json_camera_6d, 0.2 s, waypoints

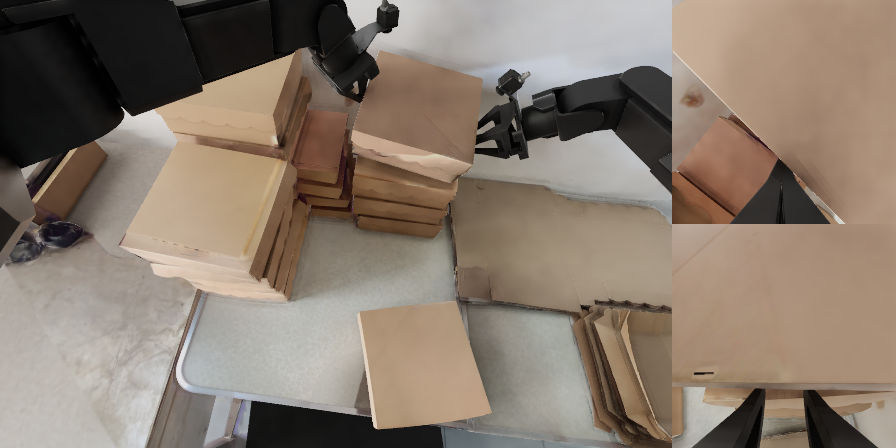R 254 -156 571, -77 15 61, 24 -83 51, 29. L 43 -232 543, 40 28 88, 50 74 -46, 0. Base. Camera 692, 0 -50 -86
{"right": {"position": [0.254, -0.156, 0.571], "rotation": [-0.585, -0.543, -0.603, 0.240, -0.825, 0.511], "gripper": 0.029}, "left": {"position": [0.043, -0.232, 0.543], "rotation": [0.772, -0.617, -0.153, 0.498, 0.736, -0.458], "gripper": 0.000}, "base": [0.000, 0.000, 0.000]}

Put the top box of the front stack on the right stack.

{"right": {"position": [0.255, -0.167, 0.569], "rotation": [-0.585, -0.530, -0.614, 0.240, -0.836, 0.494], "gripper": 0.030}, "left": {"position": [0.058, -0.228, 0.543], "rotation": [0.779, -0.605, -0.162, 0.478, 0.741, -0.471], "gripper": 0.000}, "base": [0.000, 0.000, 0.000]}
